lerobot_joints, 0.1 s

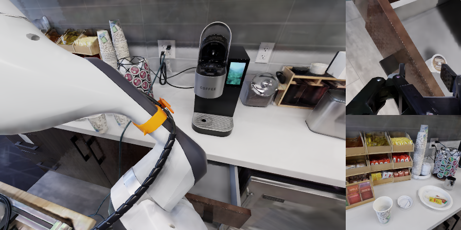R joints -65 39 -10 -112 55 123 -2, 258 -491 -14, 53 31 -79, 80 -49 34, 54. Camera 57 -590 495, 75 26 -61, 31 -95 -3
{"j1.pos": -65.0, "j2.pos": 39.0, "j3.pos": -10.2, "j4.pos": -111.6, "j5.pos": 55.4, "j6.pos": 123.4, "j7.pos": -2.0, "grip.pos": 61}

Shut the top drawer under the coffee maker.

{"j1.pos": -67.9, "j2.pos": 38.7, "j3.pos": -9.7, "j4.pos": -115.6, "j5.pos": 62.1, "j6.pos": 121.4, "j7.pos": 3.6, "grip.pos": 62}
